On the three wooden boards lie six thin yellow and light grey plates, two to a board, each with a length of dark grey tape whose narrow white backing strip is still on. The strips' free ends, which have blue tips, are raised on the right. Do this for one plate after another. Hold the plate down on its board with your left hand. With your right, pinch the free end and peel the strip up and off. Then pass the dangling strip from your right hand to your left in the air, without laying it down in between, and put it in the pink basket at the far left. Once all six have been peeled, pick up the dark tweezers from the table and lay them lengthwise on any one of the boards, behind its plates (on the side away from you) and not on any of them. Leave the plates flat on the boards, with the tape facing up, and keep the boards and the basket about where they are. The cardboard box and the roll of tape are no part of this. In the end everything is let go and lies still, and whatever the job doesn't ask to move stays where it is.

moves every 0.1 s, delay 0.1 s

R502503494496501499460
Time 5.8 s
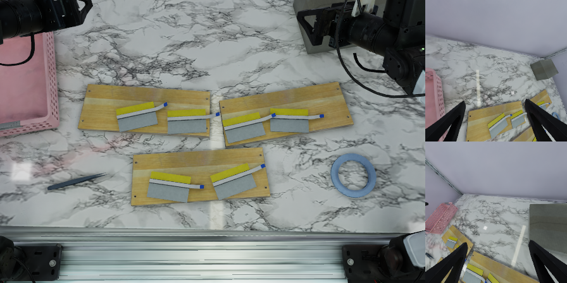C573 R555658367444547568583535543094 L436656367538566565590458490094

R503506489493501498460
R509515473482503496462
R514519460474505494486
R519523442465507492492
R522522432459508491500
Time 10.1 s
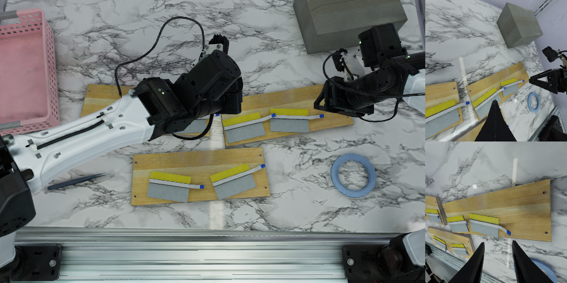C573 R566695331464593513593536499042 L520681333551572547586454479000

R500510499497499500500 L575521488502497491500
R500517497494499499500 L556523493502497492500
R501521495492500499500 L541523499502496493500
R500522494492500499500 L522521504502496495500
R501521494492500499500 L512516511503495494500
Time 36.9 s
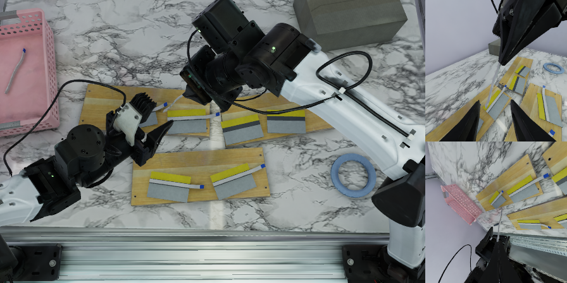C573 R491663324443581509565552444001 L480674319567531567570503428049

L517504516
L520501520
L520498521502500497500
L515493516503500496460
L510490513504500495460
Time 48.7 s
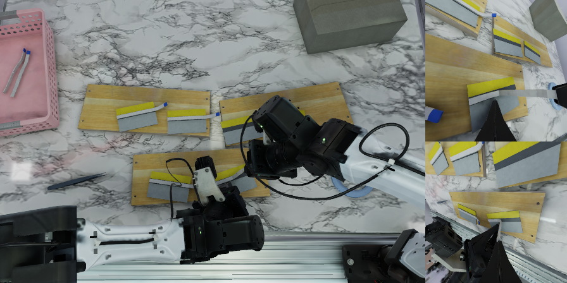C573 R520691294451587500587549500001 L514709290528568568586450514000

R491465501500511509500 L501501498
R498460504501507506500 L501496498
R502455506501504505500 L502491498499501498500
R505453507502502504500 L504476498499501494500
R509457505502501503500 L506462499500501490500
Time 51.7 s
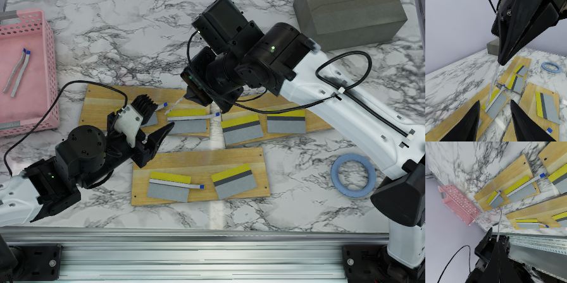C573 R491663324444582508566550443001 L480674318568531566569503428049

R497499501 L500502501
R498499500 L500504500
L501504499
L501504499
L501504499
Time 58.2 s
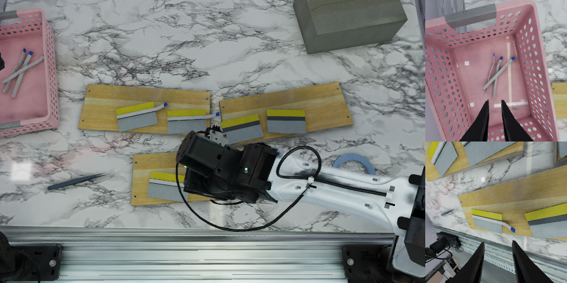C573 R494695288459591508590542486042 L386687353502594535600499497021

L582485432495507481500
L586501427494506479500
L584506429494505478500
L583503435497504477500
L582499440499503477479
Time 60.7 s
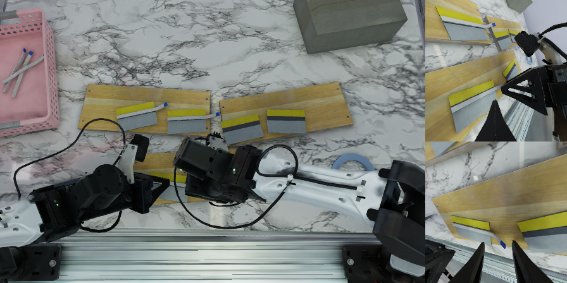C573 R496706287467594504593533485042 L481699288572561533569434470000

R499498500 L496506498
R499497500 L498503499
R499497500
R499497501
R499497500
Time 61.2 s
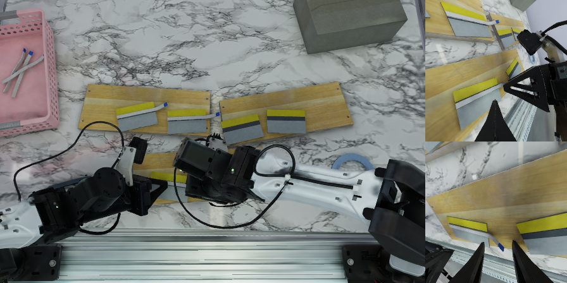C573 R496707287468595504593532485042 L479700288571562533570435470000

R498497501
R499497501
R499498501
hold
hold
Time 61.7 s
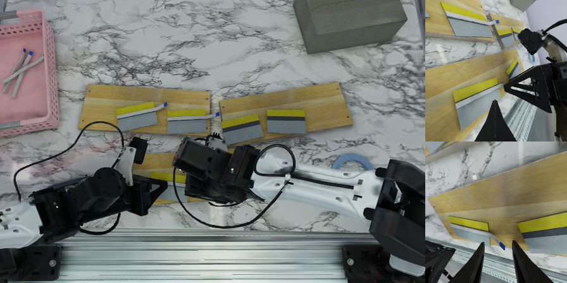C573 R496706287468595504593532485042 L479701288571562533570435470000

hold
R499499501 L499504499
R498499501 L498506499499500502500
R497499502 L496514498497500504500
R497500502 L495520497496500506500
R498502501 L493526496496500508500
R500504500 L493527496495500508500
R501505500 L494521496496500506500
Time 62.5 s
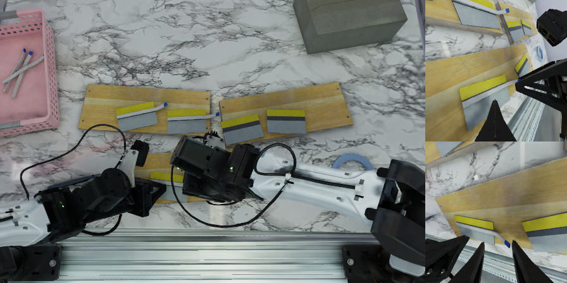C573 R494704287466594504593534485042 L478707287566568530575439473000

R502506500 L496514497497500504500
R501505500500500499460 L495511497498500504500
R501505500500500499460 L495511497498500504500
R501503500500500500475 L494511497498500505500
L494511497498501505500
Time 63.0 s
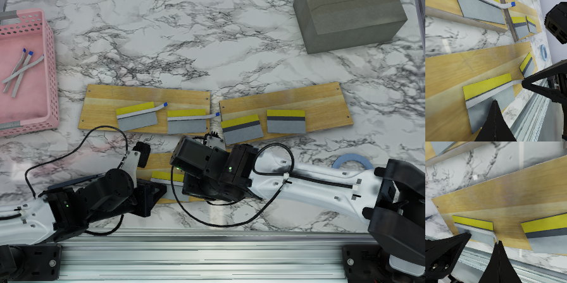C573 R495705287467594504593533485001 L478709287566569530575440474000

L493511496497500505500
L493511496497500505500
L493511496498500505500
L493510497498500505500
R496499501 L493510497498500505500
R492497501501501501500 L493510497497501505500
R487491502501502504500 L495506497498500503500
R481484504502504506500 L496502498499501502500
R476475506503506510500 L496502497
R473469507504507512500 L496502498
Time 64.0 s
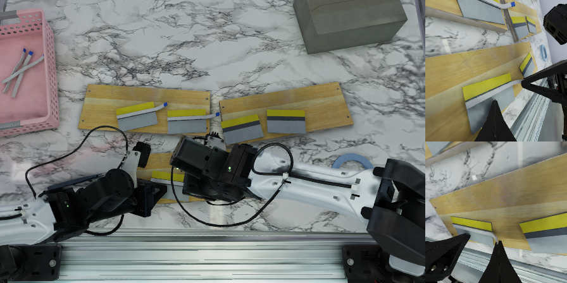C573 R495705287468595504593533483000 L478709287566569530575440473000

R474465506505508514500 L496502497
R476461506505508514500 L496502497
R477456506505509515500 L496502497
R476450506506509516500 L496502497
R476446506506509515500 L497502497
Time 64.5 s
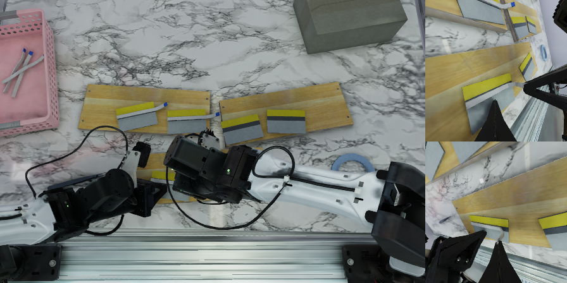C573 R489701288460591508588541477000 L478709287566569530575440473000

R476445506506508515500 L497502497
R481442506505507513500 L498502497
R488441505505506511500 L498502498
R497438504504504509500 L500496499500500499500
R505437501504503506500 L501491500501500498500
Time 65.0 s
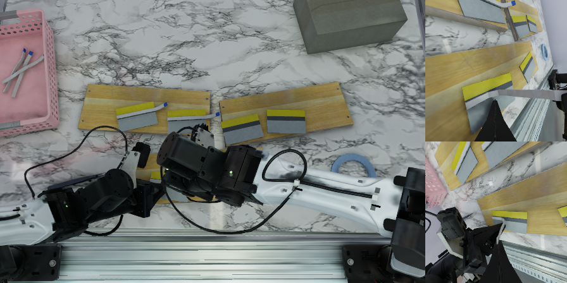C573 R483689290451586514581551473000 L478709287565569530576440473000

R510440499503502504500 L504477501503500494500
R513444499502502503500 L507464504505500489500
R513456499502502501500 L507452503507499486500
R512466499 L508441503509500484500
R510474506500503501500 L504439505513501488500
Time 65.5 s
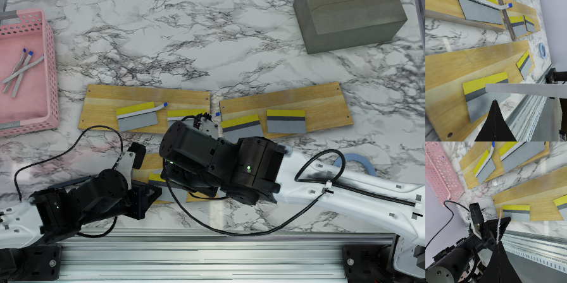C573 R484674289447583516579555473000 L476704285566569529575439473000

R509478515498504502500 L498441509517501492500
R509476530495507504500 L501447526527502499540
R510474544493509505500 L508448543536503502540
R510475554490510505500 L516447561546505504540
R510483556487510504500 L520446573553506504511
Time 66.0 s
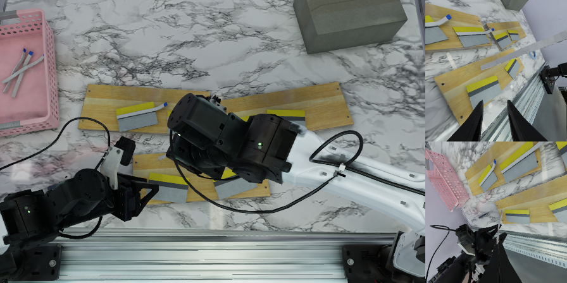C573 R487668299446582517575556466000 L473692288567564537574448457041

R510489552485509503500 L521444577556506503507
R510491547484508503500 L525437578558507501500
R509490534486506503500 L527432569553507497500
R507489524488504503500 L526429560548506494500
R506491509491502502500 L522433544538504490500
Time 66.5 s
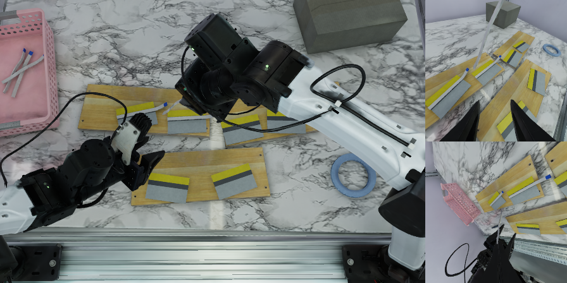C573 R489665323444582514566554448000 L475690308562555556572489431049

R503492500493500501500 L519438532529502488500
R503494495495500500500 L516444524521500486500
R502494495497500500500 L514449520517498486500
R502494497 L513452519514497486500
R501494497 L512454518513497486500
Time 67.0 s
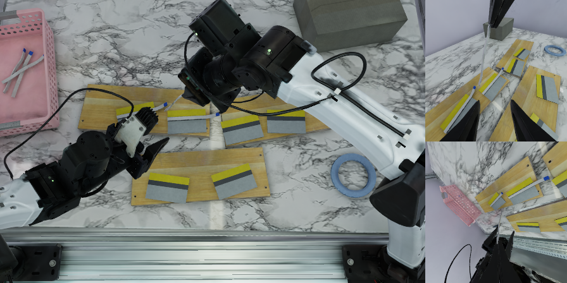C573 R490665325444582510566552445000 L477685313564546561567503426049

R501494497 L512455518512497486500
R501494498 L511458516511497486500
R501494499 L508466513509498488500
R500496499 L505475508507499490500
R500497500 L504482505505499493500
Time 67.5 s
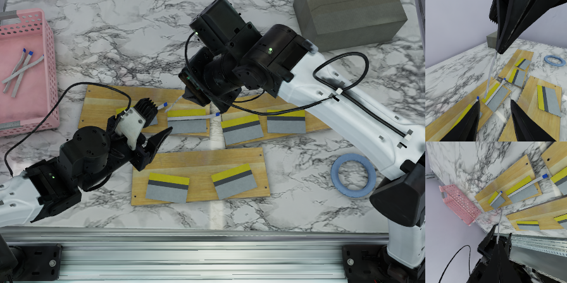C573 R490664324444582509566551444000 L479678317566537565569504428049

L504486503504500494500
L503491501502500496500
L502495500
hold
hold
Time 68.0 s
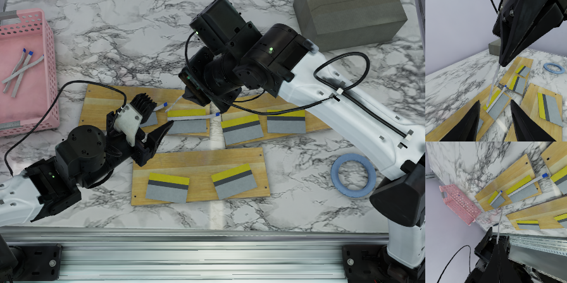C573 R490663324444582509566551444000 L480674318567530567570503429049

L500502498
L500502498
L500502498
L500502498
L500502499
L500502499
L500502499
L500502499
L502503501
L504504503
L510506508
L515506514
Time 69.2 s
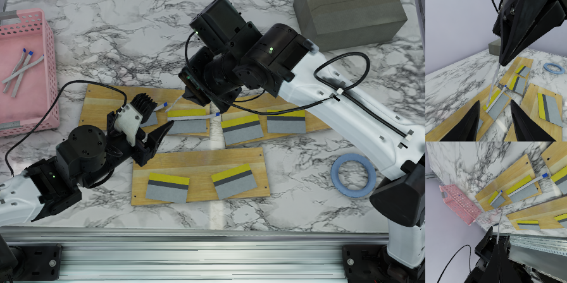C573 R490663324444582509566551444000 L480675319567531567570503429049

L520504519
L521501520
L516498517502500498460
L511495514503500497460
L506493509503500497465
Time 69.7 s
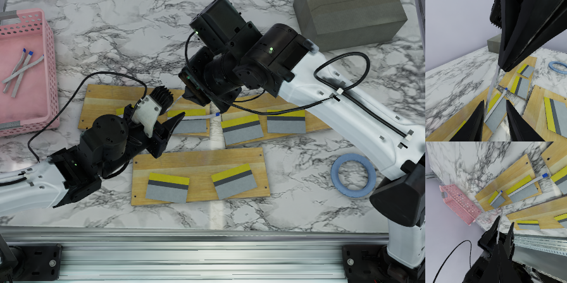C573 R490663324444582509566551444000 L487679324566534567570503429022

L503493507503500497491
L502493505502500498500
L502493505
L501493505
L502493505
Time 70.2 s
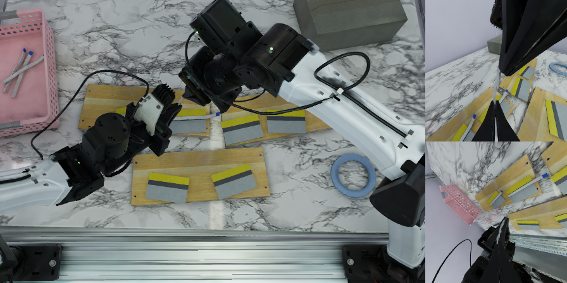C573 R490663324444582509565551444000 L487679325567533567570503429004

R501500500500500500518 L501494504
R502499500500500500518 L502495502
R507493500500500500515 L500495501
R512487501 L497496501
R517483502500499500500 L482492505496497502496
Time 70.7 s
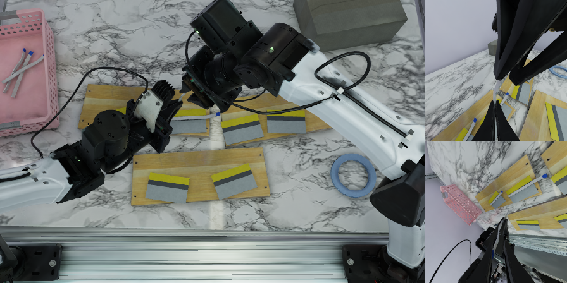C573 R491663325444582509565551444017 L488677326567531567570502429004

R521480501 L468487508492494504496
R520497500503490497500 L444488513486489507496
R518514499506483494500 L427491514481486508496
R517541501511472490524 L414503514475484510496
R518566503514464486524 L409517512469483513496
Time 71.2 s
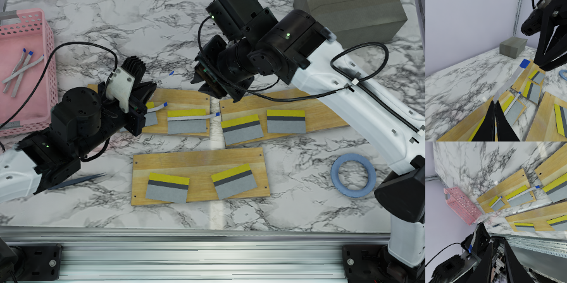C573 R496661328445583509569552449022 L472669334558537573578499438004

R518578506516459483516 L409526507466484514496
R515577511518457483500 L410528503464485514496
R511566512517462486500 L410527499464485513496
R511556509514468487500 L411525498464486512496
R509543505510478491500 L413529497464487512496
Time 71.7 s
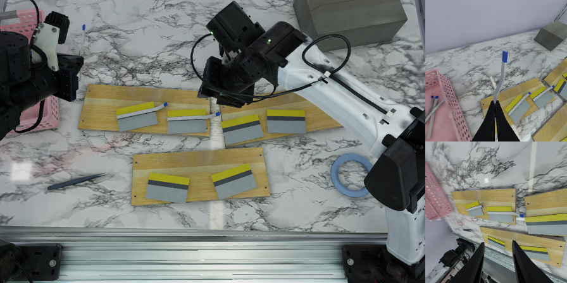C573 R502683331456590503589544490042 L435668346532563571593493464004

R507536503506486494500 L414537495462487512496
R506532500503492496500 L416548492462488511496
R506530499501495496500 L418554492463488510496
R505525499500497496500 L430564489467490509496
R505521499500497496500 L441570488470491508496
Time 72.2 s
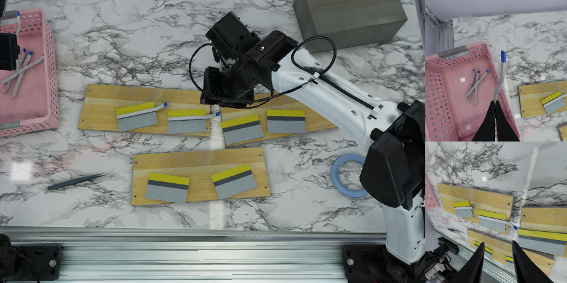C573 R502690332458591504591542506042 L399677355510586551599495489004

R505519498499498496500 L463571484477495506497
R506519497499498496500 L478566484483498504497
R506520497498498496500 L491555486490500503497
R506520497498498496500 L497550486494501503497
R506517497498499496500 L500540484494501502497
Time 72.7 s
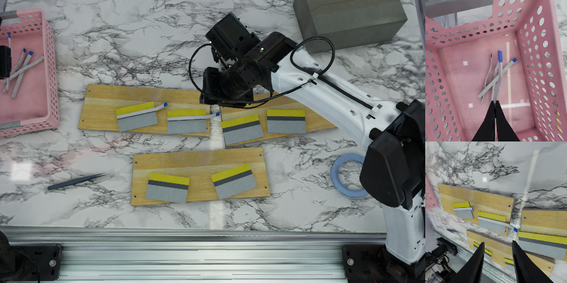C573 R502692332458591504591541507042 L386699356503594534600498498004

R505512497499499497500 L500531484494501502497
R502504499 L501520485494501501497
L501516484494501501497
R499497501 L501516481493501501519
R499497501 L502516479492501501519
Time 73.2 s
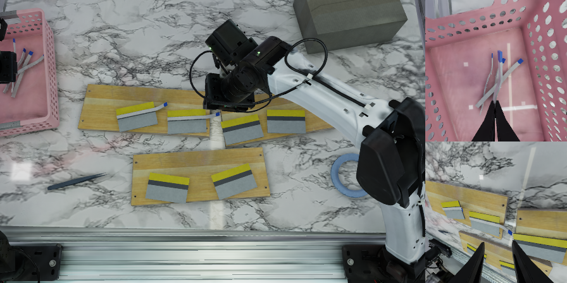C573 R504696332462592502592538508042 L386704357502593536600499498005

R499497501 L502505478491501501516
R499497500 L502494477491501501500
R499497500 L504469478492501500500
R499497500 L506444482494501500500
R499497500 L520427484498501498500
